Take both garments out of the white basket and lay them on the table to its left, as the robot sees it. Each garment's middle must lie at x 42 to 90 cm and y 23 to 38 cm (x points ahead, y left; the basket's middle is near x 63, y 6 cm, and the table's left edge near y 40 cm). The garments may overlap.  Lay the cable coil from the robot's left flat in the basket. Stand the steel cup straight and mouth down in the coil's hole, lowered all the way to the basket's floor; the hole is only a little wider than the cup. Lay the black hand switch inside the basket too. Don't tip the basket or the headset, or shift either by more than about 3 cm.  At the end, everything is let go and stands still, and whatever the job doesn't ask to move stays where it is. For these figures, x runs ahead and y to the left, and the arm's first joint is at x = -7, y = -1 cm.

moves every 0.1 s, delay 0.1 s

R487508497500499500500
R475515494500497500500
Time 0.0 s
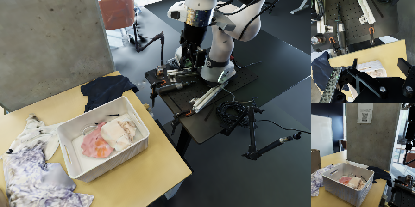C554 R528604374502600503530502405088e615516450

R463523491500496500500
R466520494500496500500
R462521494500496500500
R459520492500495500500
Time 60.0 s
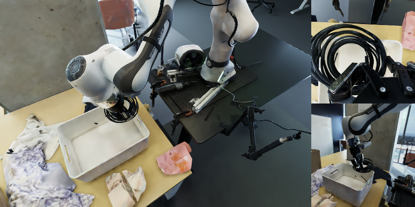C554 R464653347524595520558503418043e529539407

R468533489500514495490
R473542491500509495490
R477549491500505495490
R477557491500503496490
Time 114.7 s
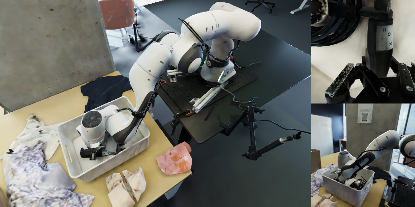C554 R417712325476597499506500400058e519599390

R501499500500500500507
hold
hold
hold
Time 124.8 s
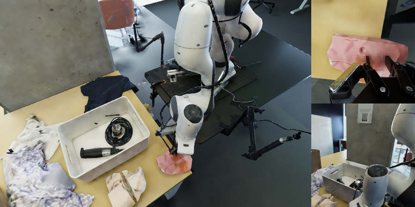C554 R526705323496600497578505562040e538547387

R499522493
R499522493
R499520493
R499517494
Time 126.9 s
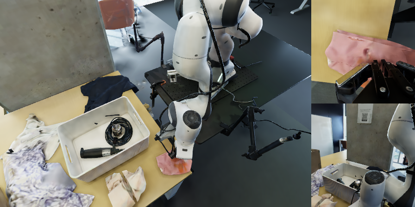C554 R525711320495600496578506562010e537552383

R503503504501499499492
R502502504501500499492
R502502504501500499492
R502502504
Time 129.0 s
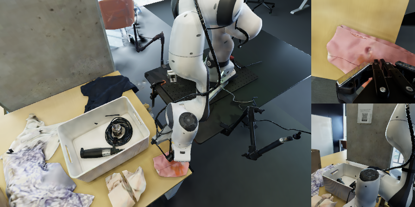C554 R519709317495600496572506569008e534554385

R481497482501493498493
R483496483501493498493
R484495484501494498493
R488494489501495498493
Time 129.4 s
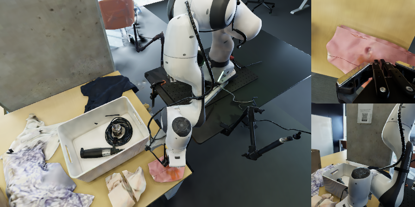C554 R514710312495600495568507573008e531557386

R490495491501497498493
R492496493501498498493
R492497493501498498493
R492497493501498498493
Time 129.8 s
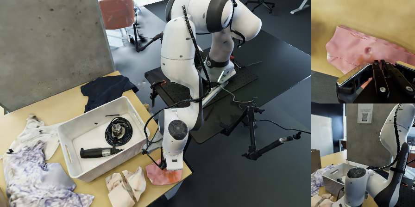C554 R511711309495600495566507575008e529560386

R492498494501498498493
R492499494501499498493
R494499496502499497493
R496499498502499497493
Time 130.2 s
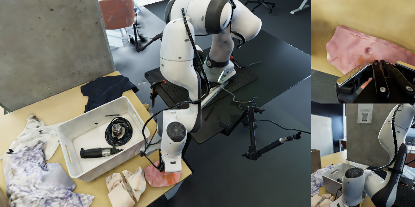C554 R509711307494600495565508576008e529561386

R498499499502499497493
R499499500501499497493
R499498501501499497493
R499498501501499497493
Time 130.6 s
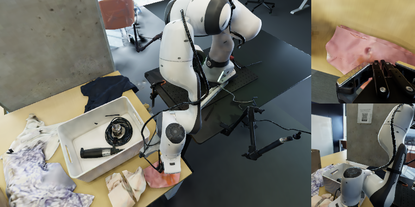C554 R508711306495600495565507576008e528562386

R499498501
R500498501
R500498501
R500498501
hold
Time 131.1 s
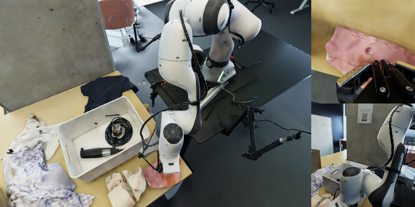C554 R508711307497600496564505576008e528562386

hold
hold
hold
hold
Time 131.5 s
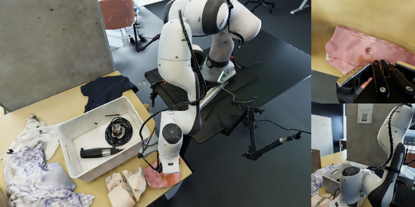C554 R508711307498600496564505577008e527562387

R500499501500500501529
R500499501500500501529
R500499501500500501527
R500499501500500501518
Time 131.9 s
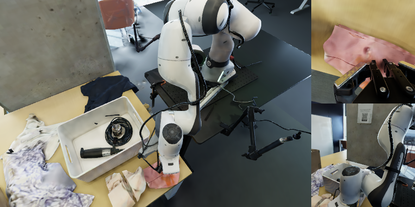C554 R508711306498600496564505577022e527562387

R500499501500500501510
hold
hold
hold
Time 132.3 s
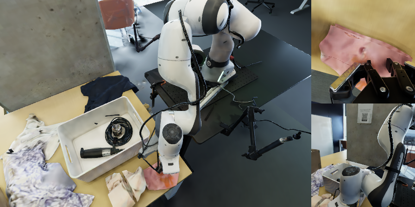C554 R508711306498600496564505577036e527562387

hold
hold
hold
hold
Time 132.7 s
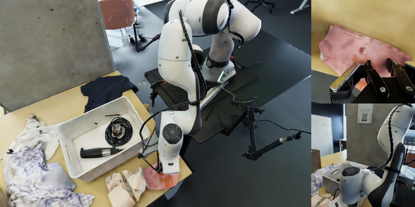C554 R508711307497600496564505577036e528562387

R500475500500504500500
R500452500500508500500
R498431502500512500500
R497416506501514499500
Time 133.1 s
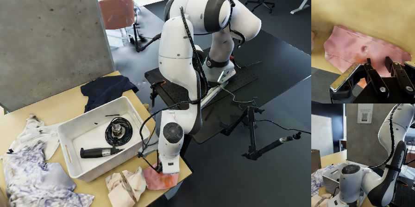C554 R507706305496600495566506575036e529559388

R492412513502515499505
R487414519502515499505
R480421524502515498513
R474427527501514498510
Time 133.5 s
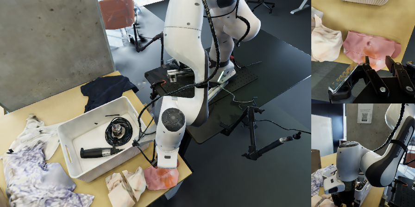C554 R503682305494600496576507565043e533544395

R469432528501514498517
R465434527501513497509
R464436526500512497517
R463436524500511497509
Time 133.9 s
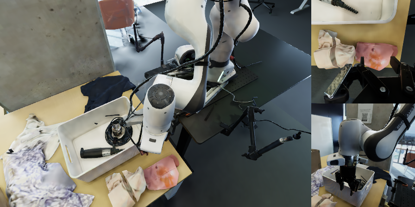C554 R492663312493600497585507552062e538533404

R475453516500507497508
R488471508500503497500
R500487501500500496500
R505496498500499496500
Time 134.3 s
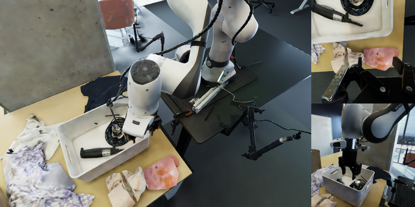C554 R483650318492600498589508544070e541528409

R504498498499498496500
R503498498499499496500
R501498498499499497500
R499498498
